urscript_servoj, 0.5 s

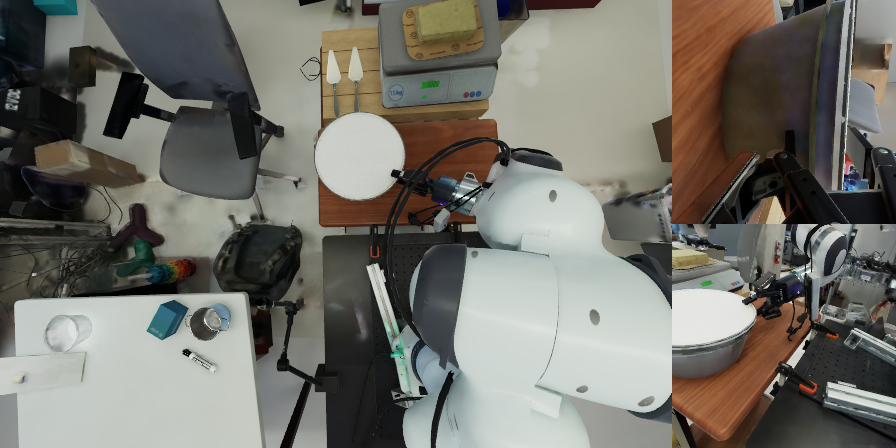R joints 24 34 -41 -138 102 90 -72, 496 85 105, 38 88 -30, 11 28 95, 43. Camera 298 204 844, 8 8 -99, 0 -100 -8
servoj([0.4199, 0.5931, -0.7087, -2.4080, 1.7816, 1.5720, -1.2612])
rq_move(127)

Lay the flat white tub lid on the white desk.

servoj([0.3857, 0.6316, -0.7005, -2.3929, 1.8013, 1.5551, -1.2626])
rq_move(126)
